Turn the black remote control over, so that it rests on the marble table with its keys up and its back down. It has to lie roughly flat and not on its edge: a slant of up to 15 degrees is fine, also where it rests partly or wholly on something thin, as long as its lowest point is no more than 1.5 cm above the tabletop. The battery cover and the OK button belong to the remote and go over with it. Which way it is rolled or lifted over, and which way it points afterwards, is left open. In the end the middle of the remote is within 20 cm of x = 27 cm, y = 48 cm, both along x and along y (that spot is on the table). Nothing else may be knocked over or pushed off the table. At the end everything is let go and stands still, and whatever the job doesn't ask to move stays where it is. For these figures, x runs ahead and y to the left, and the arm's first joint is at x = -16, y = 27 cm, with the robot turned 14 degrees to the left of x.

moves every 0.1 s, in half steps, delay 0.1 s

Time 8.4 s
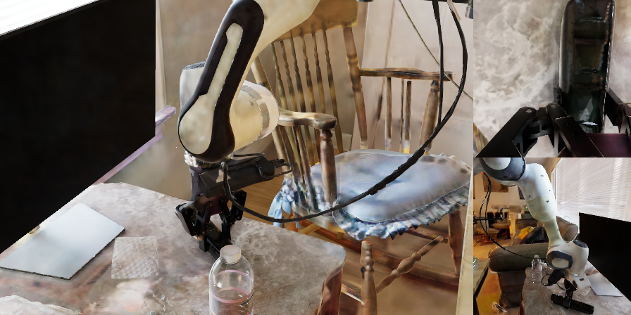C529 R487676475505599488416498446047e543518449

R504498505501496494522
R506496505501496494515
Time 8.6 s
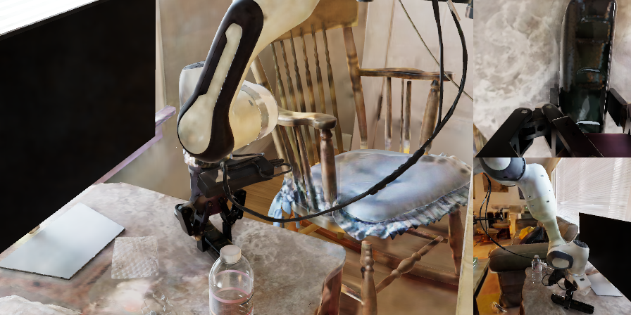C529 R487676475505599488416498446058e543518449

R516496491510498500506
R526494475520500507500
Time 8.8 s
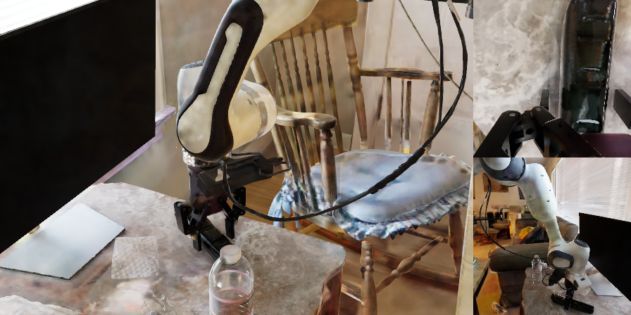C529 R487676475506599488417498445069e543518449

R534494459530502513500
R546490445535502516500
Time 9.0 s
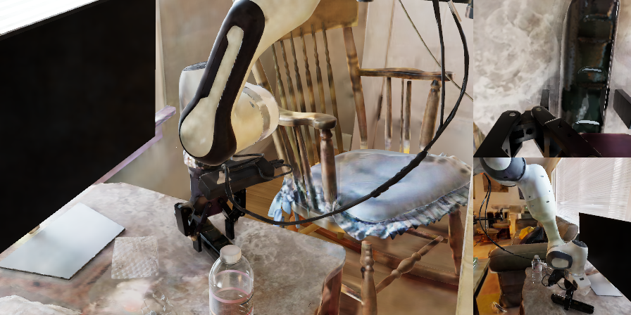C529 R487677474502600493417498444069e542517446

R550482440536504518500
R554476442531506517500
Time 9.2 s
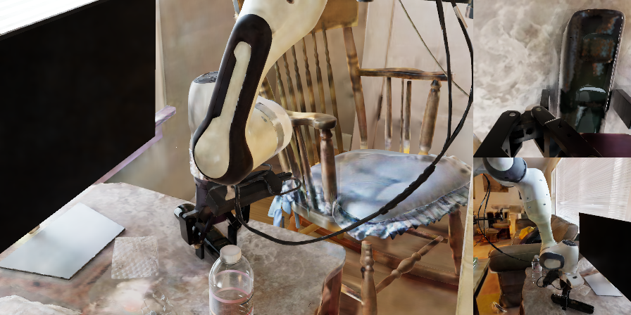C529 R489678471497600502418499443069e540517441

R551476451525506513500
R548478464521508511500
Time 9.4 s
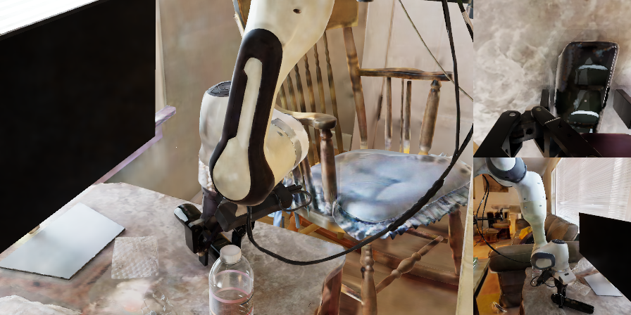C529 R490678467494600508418499442069e539516437

R542478473517508509500
R537480479514508509500
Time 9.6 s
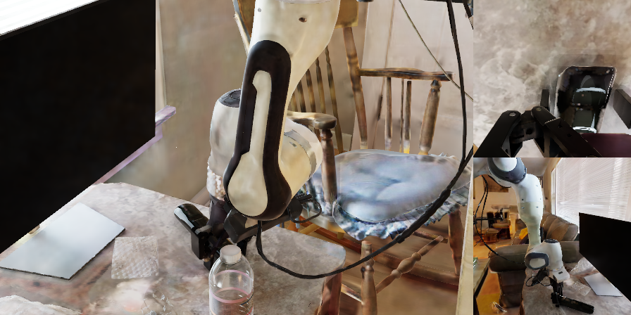C529 R493678464491599513418500442069e537516433

R531480484514508509500
R526482488514508509500
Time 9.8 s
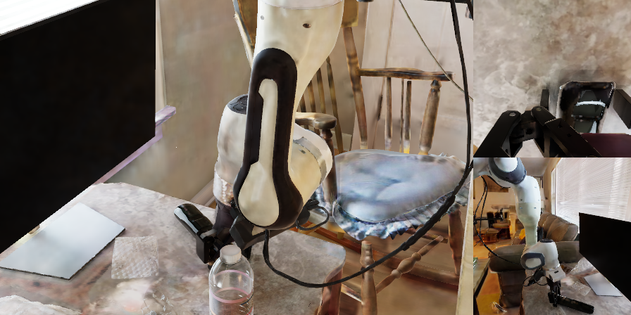C529 R495677462489598515418500442069e537516430

R524484489514508509500
R520488493510506507500
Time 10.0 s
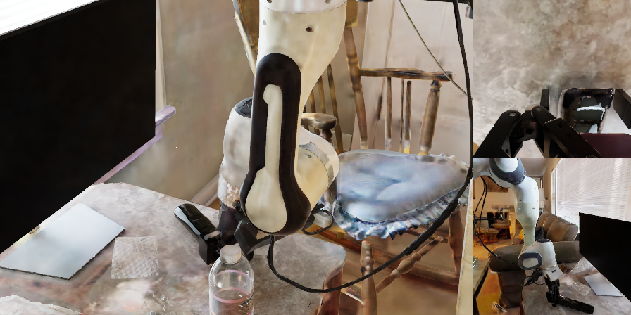C529 R495677462488598517418500443069e537516429

R518490497509506506500
R515490504505506504500
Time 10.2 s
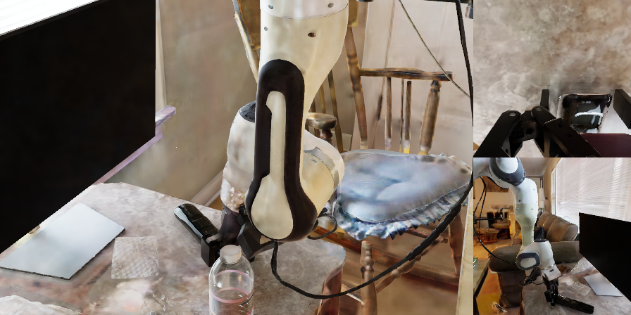C529 R496677460487597519418500442069e536516427

R513490508505508504500
R512488506505508504500
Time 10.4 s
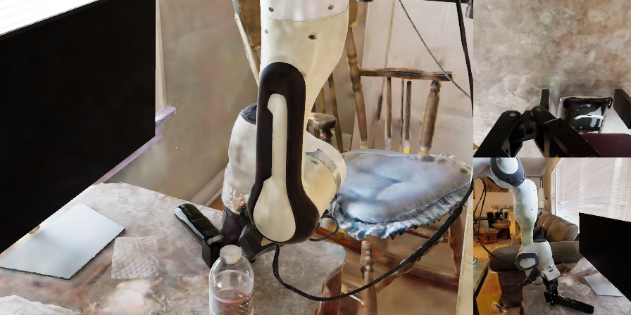C529 R496677460487597519418500443069e536517427

R511490504505506504500
R511490502504506502460
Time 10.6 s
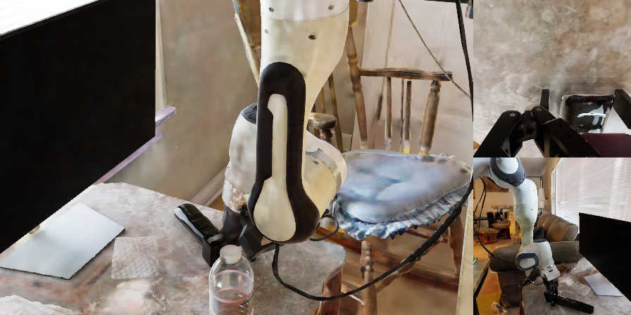C529 R496677461487597520417500444069e536517426

R509492498503504500460
R505494496501502502460
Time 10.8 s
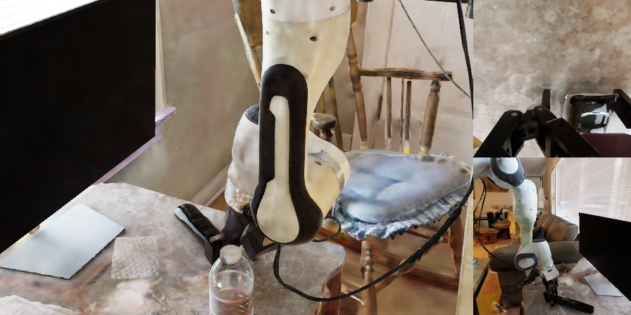C529 R497677461486597522417500445057e536516425

R502494499500500500460
R500496500500500500460
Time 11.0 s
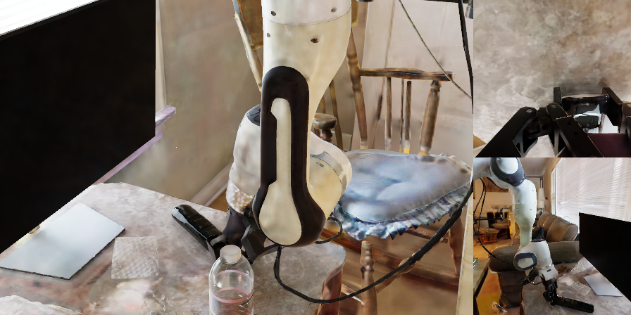C529 R498676461486597522416500445047e536516425

R500496503500500500460
R498496501500500500460
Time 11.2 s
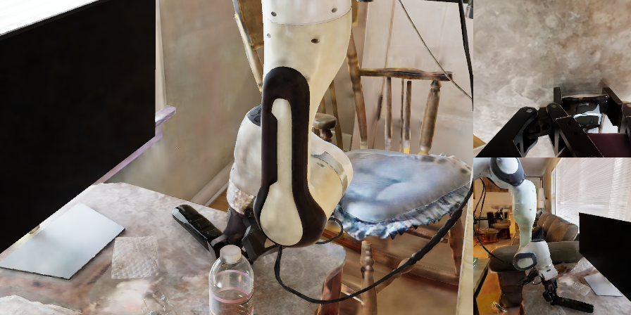C529 R498676461486597522416501445047e536516424

R498496501
R497496500
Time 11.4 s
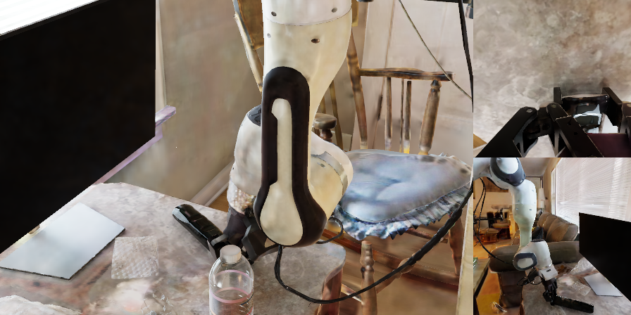C529 R498676461486596522416500445047e536516424

R497496500
R497496500
R497496500
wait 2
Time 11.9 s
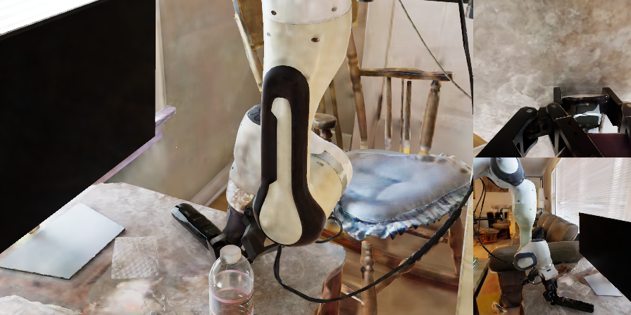C529 R497676461486596522416500445047e536516424

hold
hold
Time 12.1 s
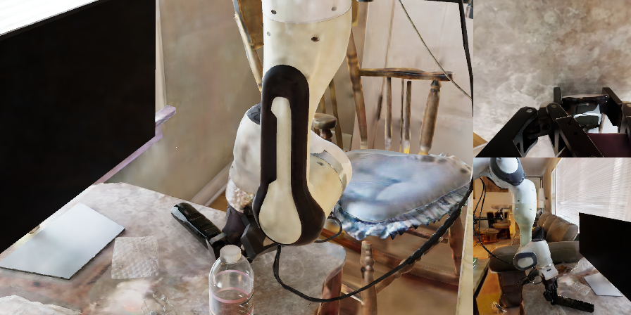C529 R497676461486596522416500445047e536516424

hold
R500460497491506504490
R499418496482512509490
R494394492471520515490
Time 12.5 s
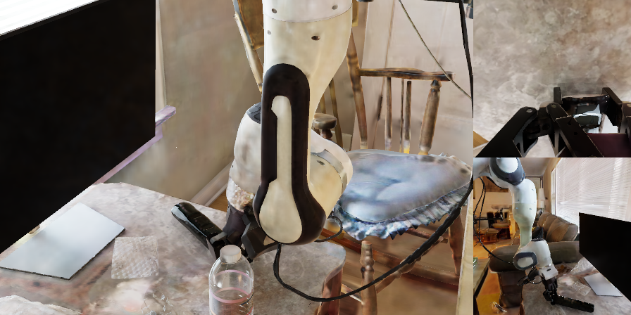C529 R497674461485597521415499447047e537513427

R490382490462526519490
R489388486455526519490
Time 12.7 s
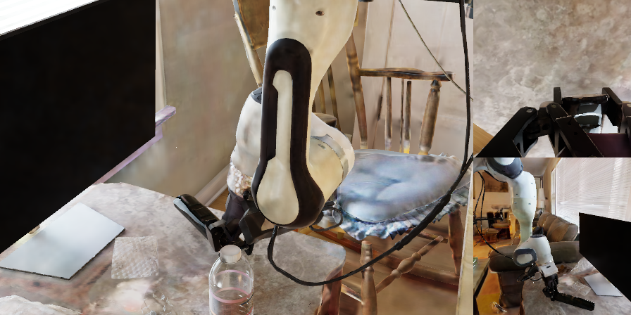C529 R496666460482597515412491453047e542506434

R489398486452526519490
R487408482453526518490
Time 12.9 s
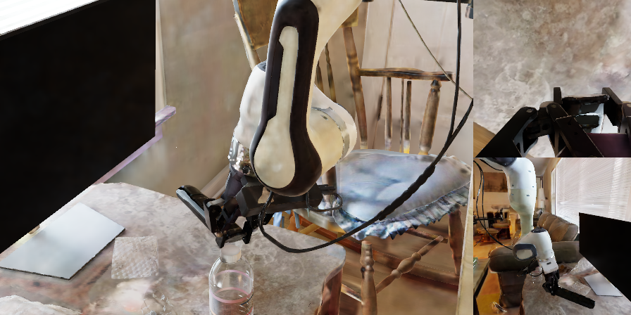C529 R495659459478597505410481460047e550500444

R483416481452528516490
R476422475452528516490
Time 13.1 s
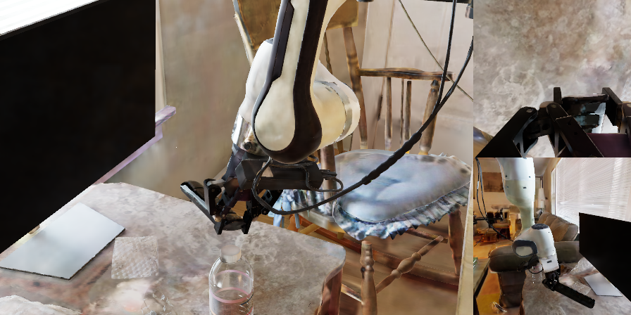C529 R495653458474596496408474469047e558496454

R469424473451528515490
R466426475450526513490
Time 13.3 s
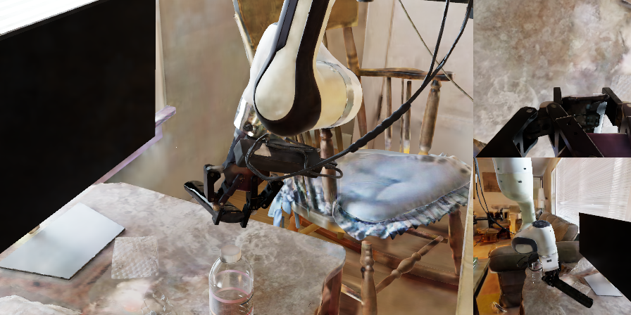C529 R494649457471595489408469477047e564494460

R461426479451526512490
R457430480450526510490
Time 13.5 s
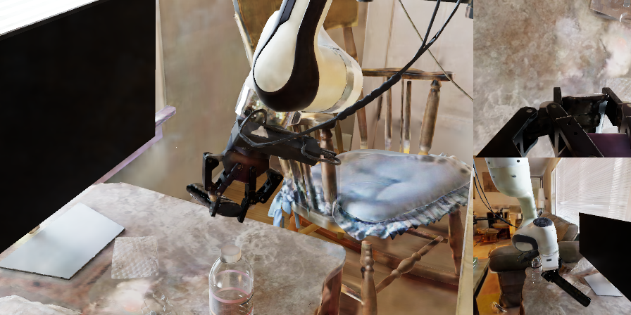C529 R492642454467592477407464489047e574493467

R453434481448526512490
R447440480446526511490
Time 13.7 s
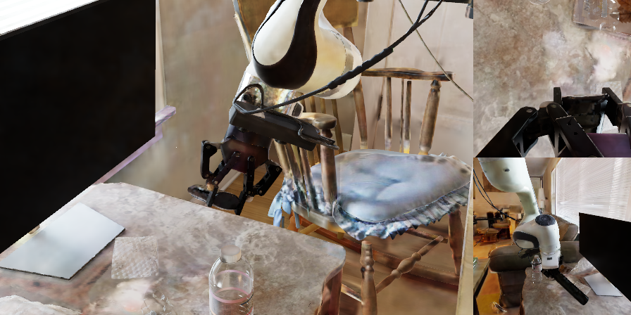C529 R491639452466589471407463495047e579493470

R442440484444526510490
R433442488442526509490
